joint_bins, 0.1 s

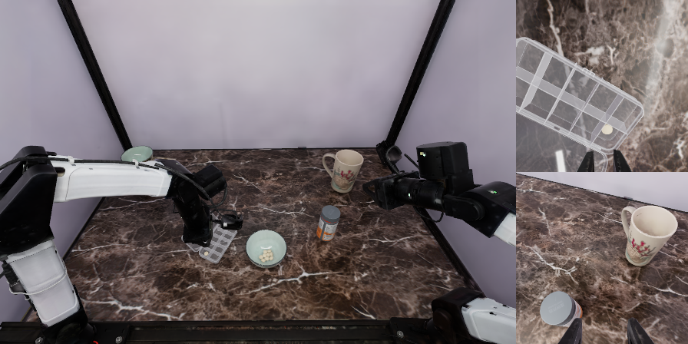R joints 25 49 43 -28 0 0, 278 -291 218, 76 31 -57, 37 -93 -1, 37. L joints -47 102 70 -53 3 35, 225 149 61, 2 -11 -99, -99 -13 0, 17. Camera -176 -1 655, 76 0 -65, 0 -100 -1

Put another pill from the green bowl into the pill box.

128 128 128 128 128 128 100 122 127 134 127 125 109 46
